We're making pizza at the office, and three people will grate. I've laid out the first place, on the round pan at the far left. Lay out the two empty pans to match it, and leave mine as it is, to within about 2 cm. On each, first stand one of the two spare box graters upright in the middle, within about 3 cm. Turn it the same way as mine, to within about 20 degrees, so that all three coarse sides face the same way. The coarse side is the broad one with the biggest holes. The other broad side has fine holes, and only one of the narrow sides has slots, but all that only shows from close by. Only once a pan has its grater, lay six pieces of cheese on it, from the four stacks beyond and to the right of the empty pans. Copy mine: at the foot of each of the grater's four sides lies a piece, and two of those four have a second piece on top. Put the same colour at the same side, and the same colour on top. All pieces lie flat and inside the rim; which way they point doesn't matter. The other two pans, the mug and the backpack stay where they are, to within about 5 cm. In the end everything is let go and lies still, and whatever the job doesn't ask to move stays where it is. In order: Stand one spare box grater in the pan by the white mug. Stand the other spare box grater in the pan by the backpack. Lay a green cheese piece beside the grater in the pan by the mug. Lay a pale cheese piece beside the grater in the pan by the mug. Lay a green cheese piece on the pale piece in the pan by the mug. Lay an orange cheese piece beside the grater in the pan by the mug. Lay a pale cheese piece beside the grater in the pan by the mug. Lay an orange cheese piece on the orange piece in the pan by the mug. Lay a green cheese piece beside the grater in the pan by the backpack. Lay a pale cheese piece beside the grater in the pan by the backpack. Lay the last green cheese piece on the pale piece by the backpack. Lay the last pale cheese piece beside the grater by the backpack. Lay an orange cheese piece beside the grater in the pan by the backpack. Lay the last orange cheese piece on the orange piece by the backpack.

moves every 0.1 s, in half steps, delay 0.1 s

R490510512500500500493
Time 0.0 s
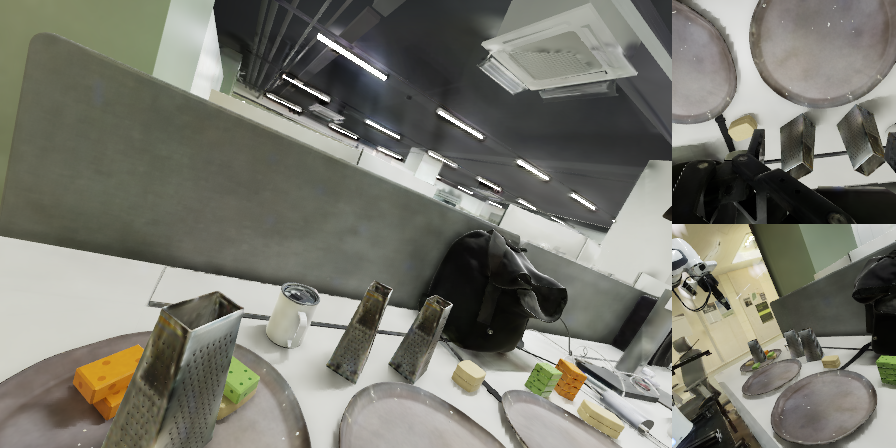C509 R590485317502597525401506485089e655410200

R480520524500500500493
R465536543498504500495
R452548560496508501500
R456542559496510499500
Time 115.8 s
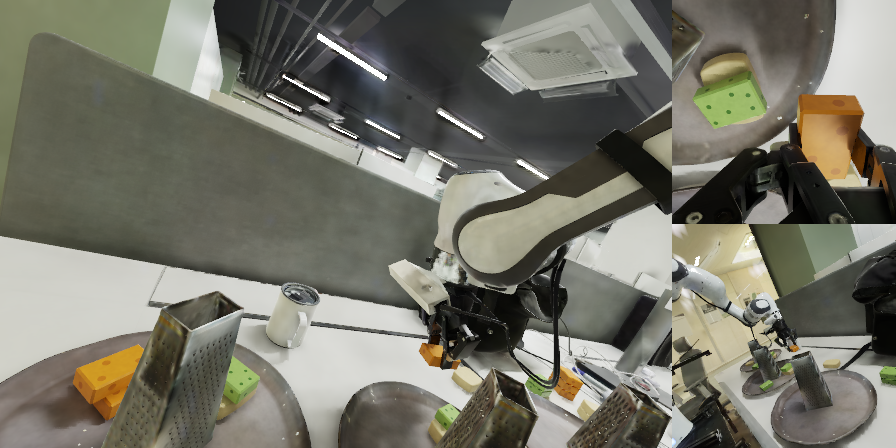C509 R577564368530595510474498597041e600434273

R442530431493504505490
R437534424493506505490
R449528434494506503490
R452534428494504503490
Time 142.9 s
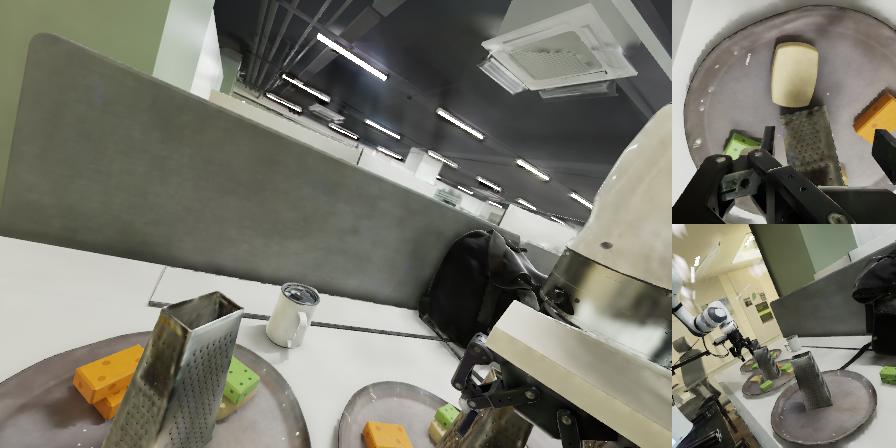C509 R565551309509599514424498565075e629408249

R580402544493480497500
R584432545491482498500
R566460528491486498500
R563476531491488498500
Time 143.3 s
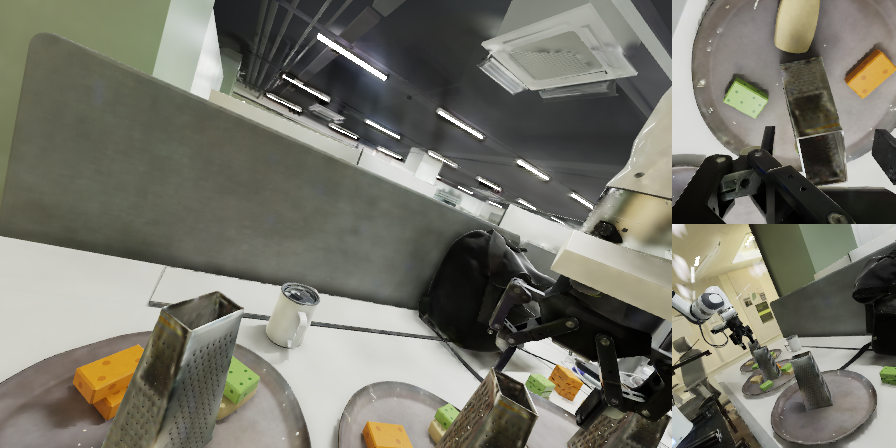C509 R573537317508598516419497559075e639404242

R563484533491486498500
R569484544491484498500
R558484536492488500500
R557488542494486501500
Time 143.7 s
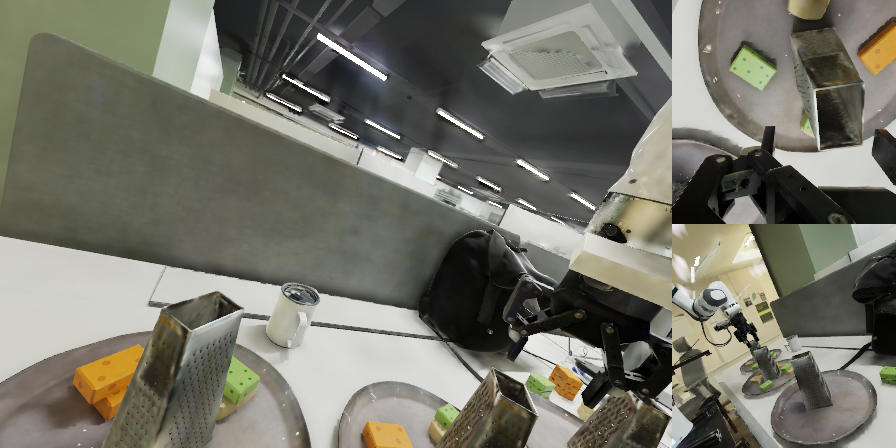C509 R583536326509598515416499554075e641404242

R556490547494486501500
R559492556494484503500
R545492546494486503500
R546498552494486503500
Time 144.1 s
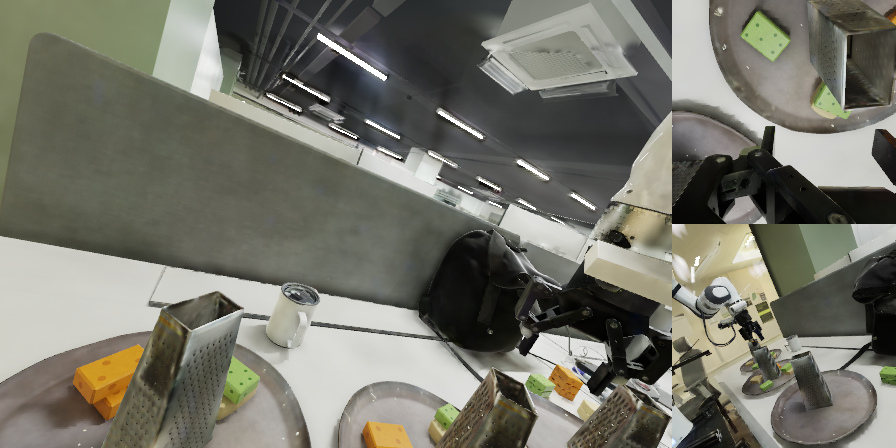C509 R592535333509598515413500550075e643404243

R547504556494486503500
R555510565494484503500
R543510553494486503500
R545512557494486503500
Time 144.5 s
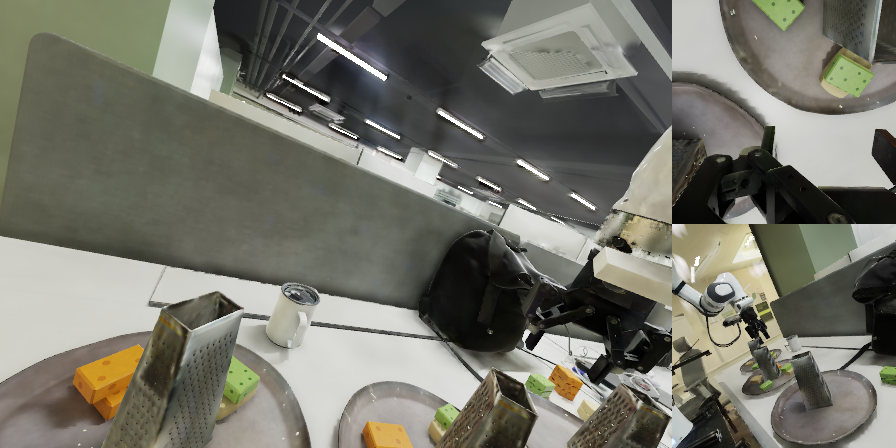C509 R599535339508598515411500546075e643404245

R548512558494486503500
R555512567494484503500
R545510555496486503500
R546512559496486503500
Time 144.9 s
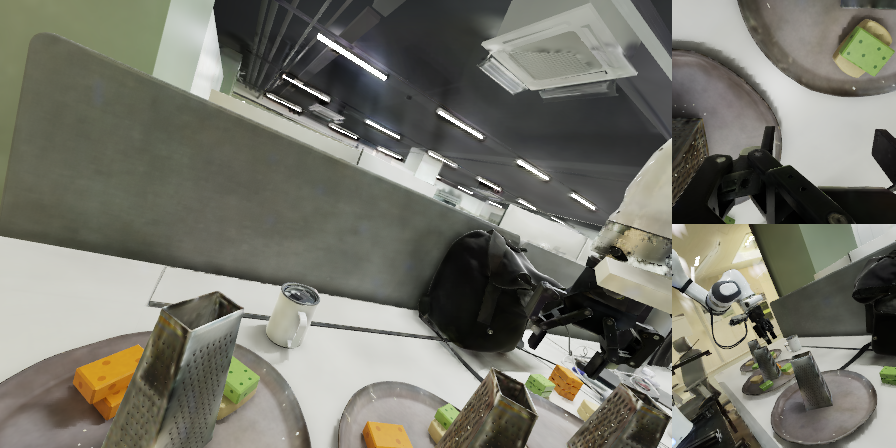C509 R609537348507599515409500541075e642405250

R548514560496486503500
R555516567494484503500
R545512557494486503500
R548514558496486503500
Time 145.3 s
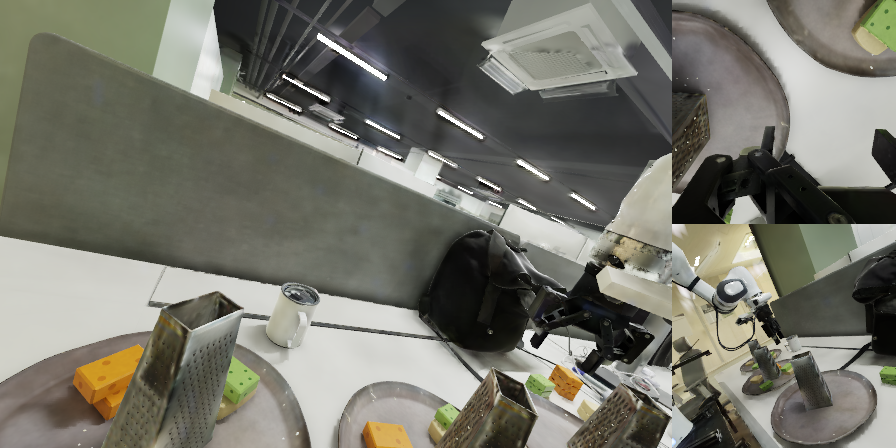C509 R616539355507599515407501536075e641407254

R550516562496486503500
R557518567496484503500
R545514557496486503500
R548516558497488505500
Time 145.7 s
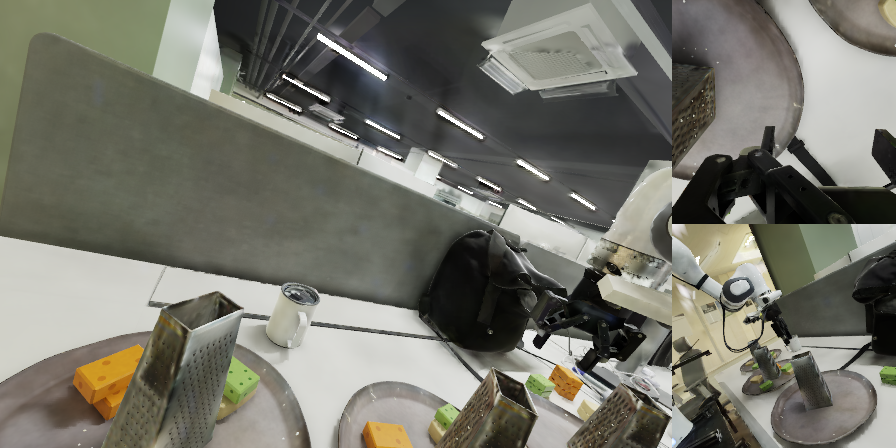C509 R626541364506599515405501531075e640409261

R550518562497488505500
R557520567497488505500
R545516557497490505500
R548518558497492505500
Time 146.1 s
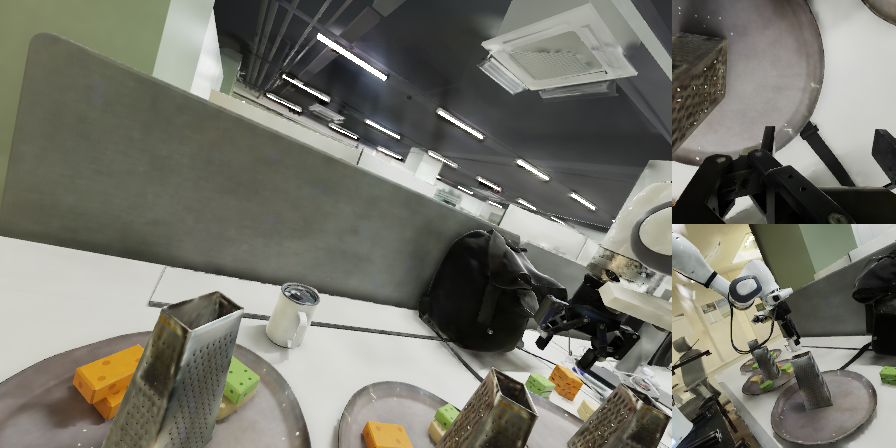C509 R635544371506599514404502527075e640411267

R548518562497494505500
R555518567497494505500
R543516555497494505500
R545518555497494505500
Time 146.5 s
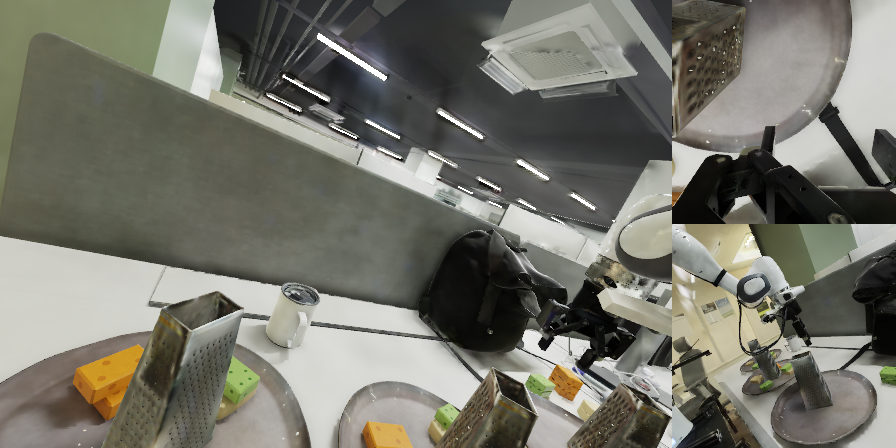C509 R644546379506599515404502527075e640415273

R547520556495494507500
R555520563495496507500
R542516551495496507500
R545518553495496507500
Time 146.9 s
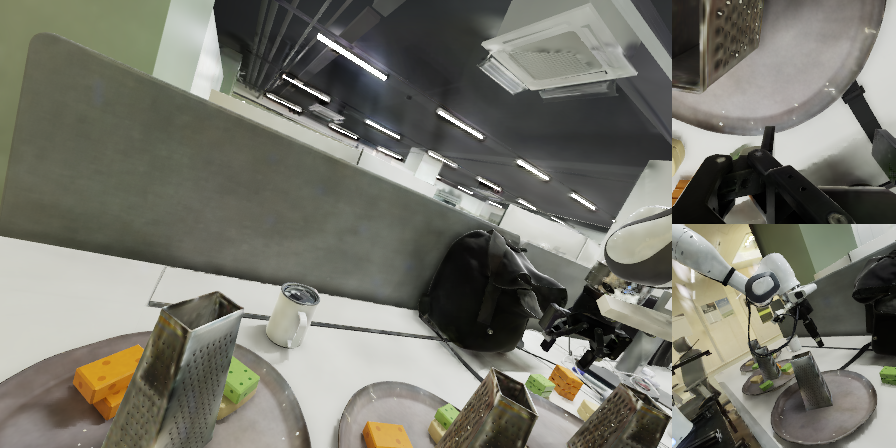C509 R653549386507599515404503526075e642419280

R545518553493494507500
R550520558494494509500
R538514548494494509500
R542518551494496509500
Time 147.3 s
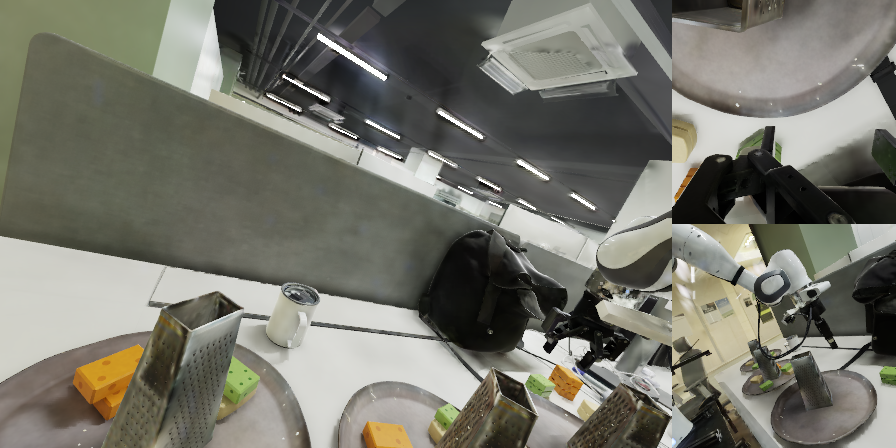C509 R662552393508599515404503526075e644423286

R545518553494496509500
R552520559494496509500
R539516548496494509500
R544518551496494511500
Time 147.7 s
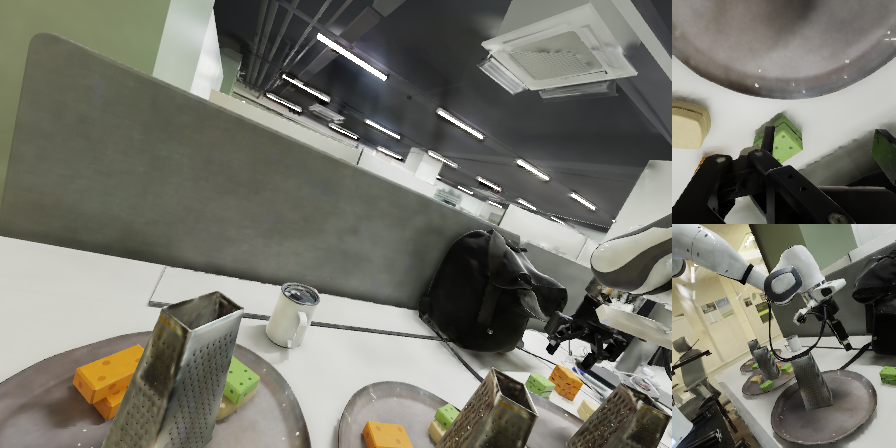C509 R671554400508599515404504527075e647429291

R546520552496494511500
R554520559496494511500
R540516549496496511500
R544518551496496511500
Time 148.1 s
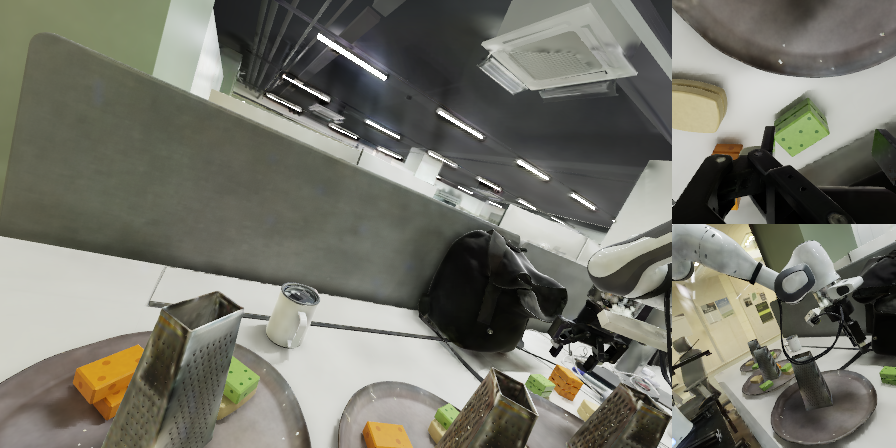C509 R681557406508599515404504526075e651435297

R545518555496494511500
R554520559496494511500
R542514551496494511500
R546518552498494513500
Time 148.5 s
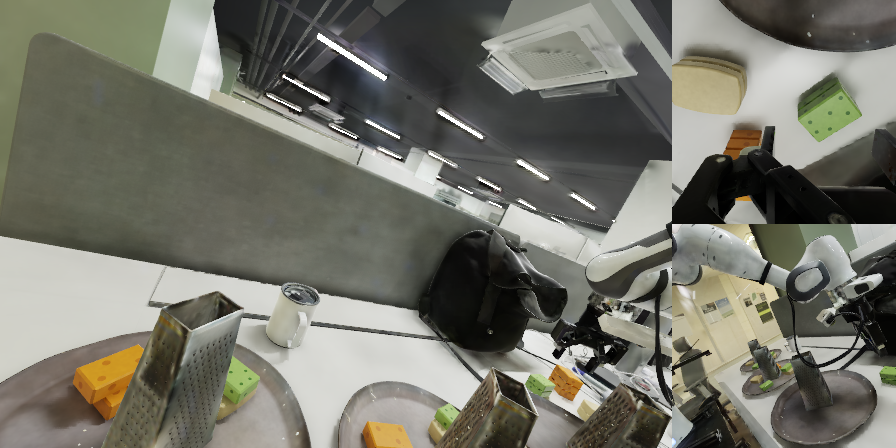C509 R690560412509599514404505526075e655442301

R549518554498494513500
R556520559498494513500
R544516549498494513500
R544518551500494512500
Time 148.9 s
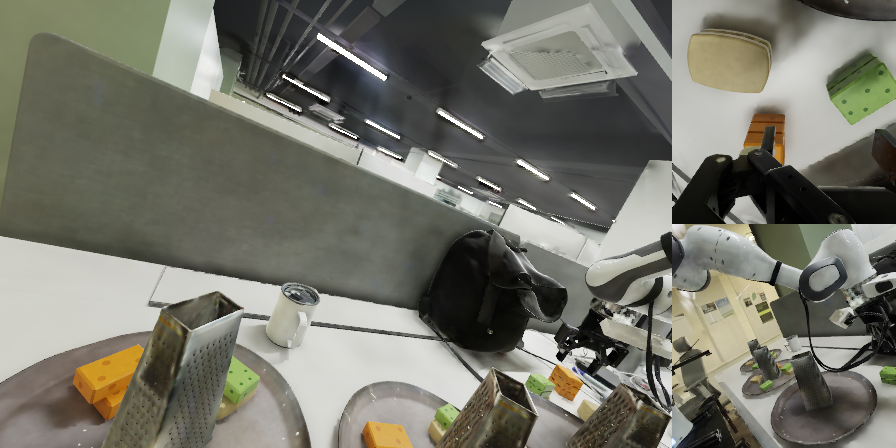C509 R700563418509599514404505526075e660450305

R539516548500494512500
R537514546500494512500
R534512542500494512500
R523508536500494512500
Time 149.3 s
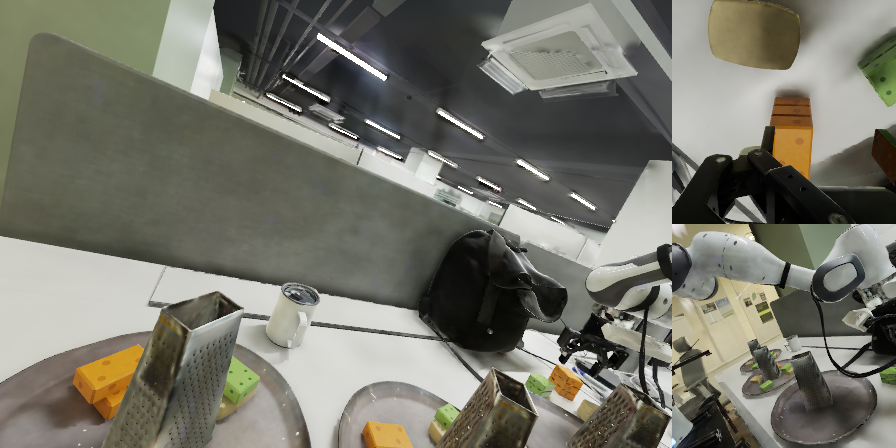C509 R708566423509599514404505526075e665459308

R518506531500494512500
R511504526500494512500
R508502521500494512500
R506502519500494512500
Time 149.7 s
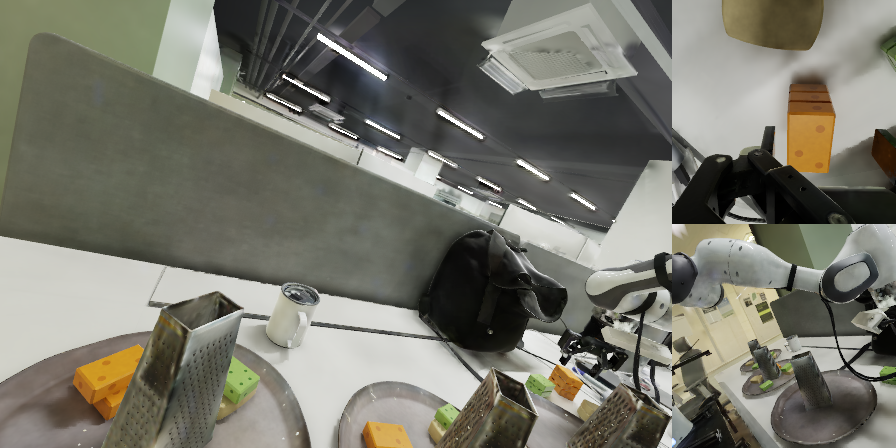C509 R713568426510598515404506526075e668466310

R505500517500494512500
R505500515501494514500
R507500515501494514500
R502498512500494512500
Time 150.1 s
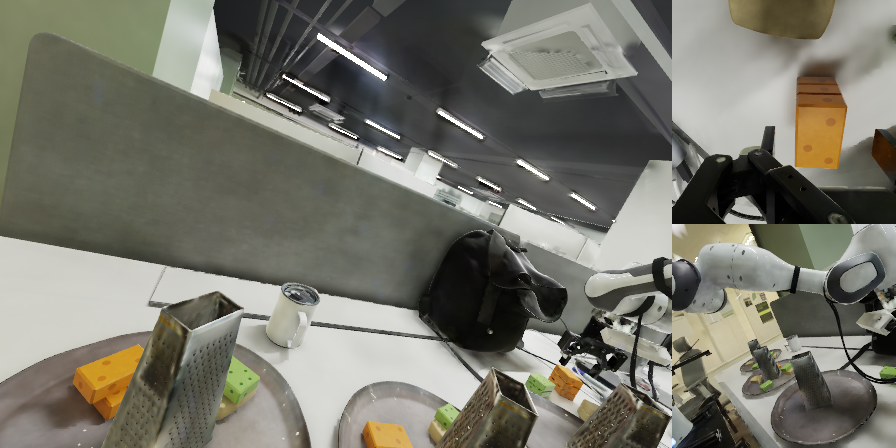C509 R715569428510598515404506526075e670471310

R498496509500494512500
R491494506500494512500
R489492504498494513500
R488490502498496513500
